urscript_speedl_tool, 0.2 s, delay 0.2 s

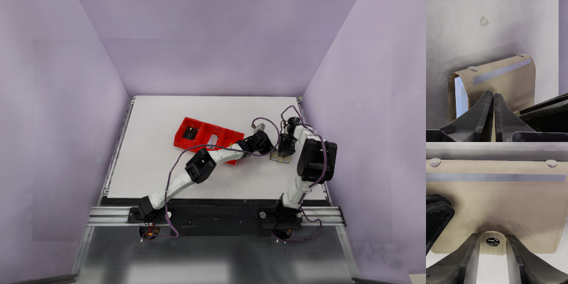R 378 931 481, 4 99 16, 97 0 -23, 19. L 343 934 518, 78 47 41, 56 -82 -13, 0. Camera 969, 0 86 52, 100 0 0

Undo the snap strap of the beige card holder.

speedl(in_tool([-0.016, -0.003, -0.021, 0.00, 0.59, 0.00]), a=5) # right
rq_move(236) # right
speedl(in_tool([-0.004, 0.001, 0.000, 0.01, 0.01, 0.00]), a=5) # left
rq_move(255) # left
